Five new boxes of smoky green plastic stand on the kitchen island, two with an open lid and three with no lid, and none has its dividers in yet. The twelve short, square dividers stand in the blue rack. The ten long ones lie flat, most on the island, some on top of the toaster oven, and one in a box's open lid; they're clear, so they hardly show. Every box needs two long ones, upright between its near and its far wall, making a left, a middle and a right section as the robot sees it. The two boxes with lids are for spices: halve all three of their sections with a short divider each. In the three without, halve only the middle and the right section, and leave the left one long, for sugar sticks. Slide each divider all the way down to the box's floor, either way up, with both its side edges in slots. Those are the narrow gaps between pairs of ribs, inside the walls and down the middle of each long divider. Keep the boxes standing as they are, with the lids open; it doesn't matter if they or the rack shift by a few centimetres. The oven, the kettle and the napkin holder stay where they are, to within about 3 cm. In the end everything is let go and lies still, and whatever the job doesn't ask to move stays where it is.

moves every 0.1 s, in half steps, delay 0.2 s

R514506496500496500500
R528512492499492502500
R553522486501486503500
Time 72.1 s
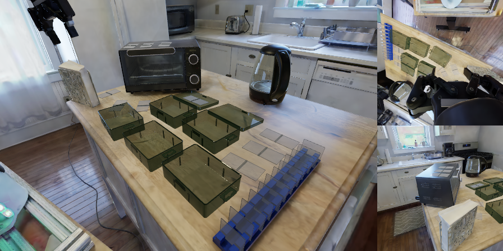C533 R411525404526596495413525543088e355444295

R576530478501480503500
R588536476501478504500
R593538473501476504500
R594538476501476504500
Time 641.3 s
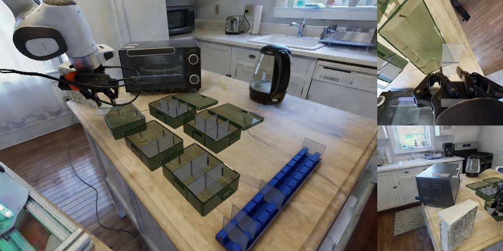C533 R419582419499595530400500498050e378437338

R501498498500500500507
hold
hold
hold
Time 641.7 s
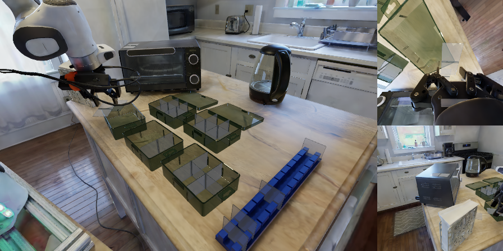C533 R419582419499595530400500498065e378437338

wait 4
R498498499496500499500
R498498499492502498500
R499498497489502496500
R499498496487504496500
R496500492484504497500
R496500492484504497500
R496500492482506496500
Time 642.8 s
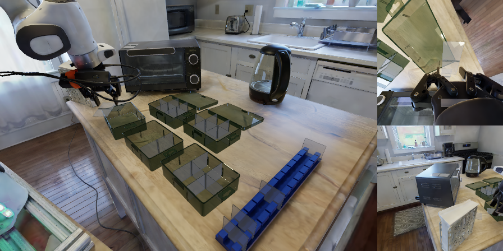C533 R420582420502597526400502498065e378437338

R496498494480506496500
R496498494478506495500
R497496495478506495500
R499496496478506495500
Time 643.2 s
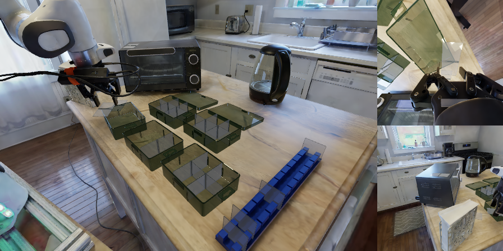C533 R419582419504598518400504498065e378437338

R499496496477506495500
R499498496477506493500
R499498497477506493500
R496498499483506486500
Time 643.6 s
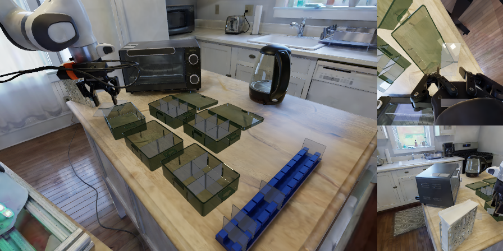C533 R419582418507600507400507499065e378437338

R493496502489506482500
R489496501495504477500
R488492498496504473500
R490490497497504472505
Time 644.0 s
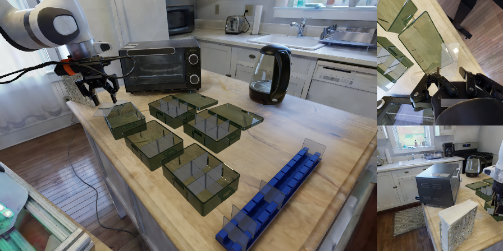C533 R419581419514599502401514499065e376437339

R490490493498504468505
R491492489498504468505
R490494484498504466500
R495496484498504466500
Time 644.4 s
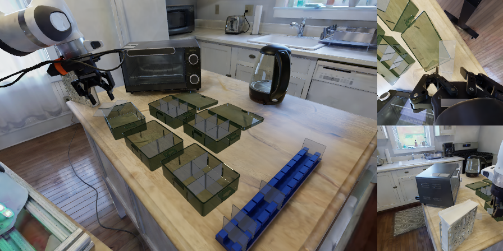C533 R416580420526597501403526499071e373438339

R497498484496504465500
R498498487499504464494
R497498489498502466494
R499500491500502466492
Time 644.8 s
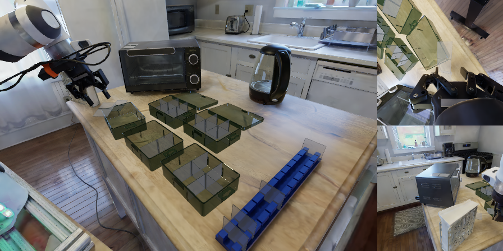C533 R414579419539592500408539500070e366438339

R501502492501502465500
R502504494501502465492
R503504497501502465500e451518522
R506502500502502469494e453518523
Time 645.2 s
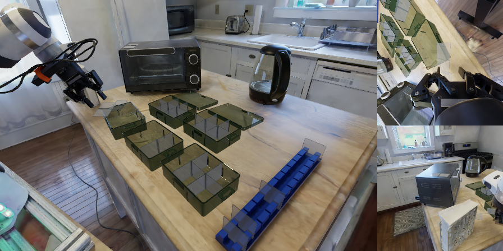C533 R412580418552586500414552499061e360440340

R506500506503502472500
R508498509502502473500
R509498511502500473500
R509498511504500474495
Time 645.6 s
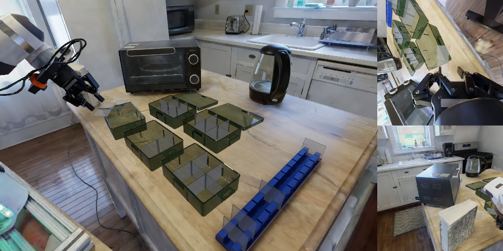C533 R412581417562579498421562500055e354442343

R509500511504498474495
R513502511503498470489
R517504512503498465492
R524504512503500470489
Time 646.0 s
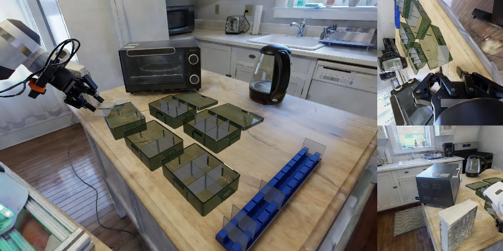C533 R413582417569572498428569499047e346446345

R525504514504500476494
R523504514504500482500
R521506513504500489500
R517510514504500493500
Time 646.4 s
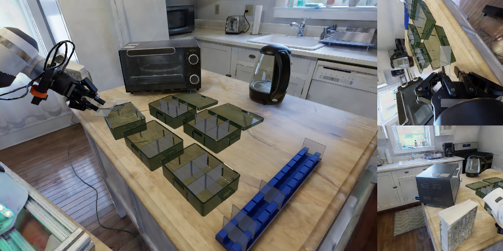C533 R416582416577564498436577499036e338450348

R510510514505498497500
R503510516
R497510516
R495510515
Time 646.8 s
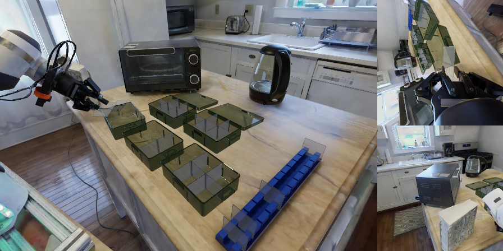C533 R419582416579562497438579499036e336453349

R495510515
R496508511
R499504510
R500502506
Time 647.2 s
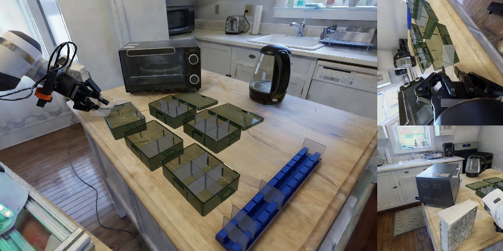C533 R418583417579562499438579500036e335453350

hold
hold
hold
hold
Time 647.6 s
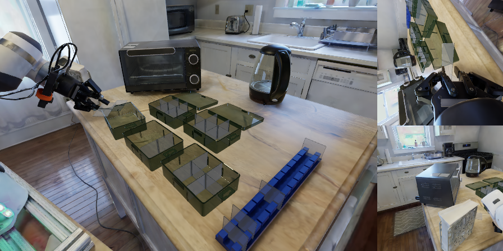C533 R418584418579562500438579500036e335453351

hold
R498498499500500500469
R496498499500500500469
R496488499500500500467
R496478499500500500477
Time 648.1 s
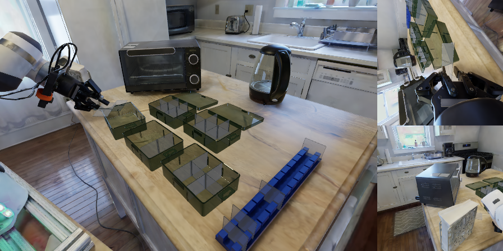C533 R418584418579562500438579500023e335453351

R499470497500502500484
R499472491499502504488
R498478487498500506494
R499482483496500507500
